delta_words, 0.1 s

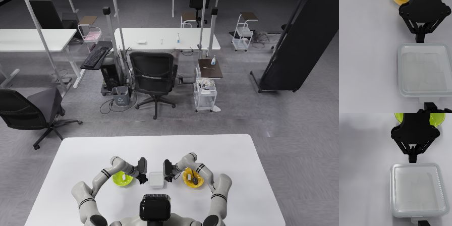R -16 1197 425, -43 90 -2, -6 0 100, 0. L -154 1199 416, 41 91 2, 6 -1 -100, 0. Camera 1248, 1 76 65, 100 -1 0

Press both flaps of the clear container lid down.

R left 3 down 4 near 1 tipaway 0 L right 5 down 3 tipaway 0
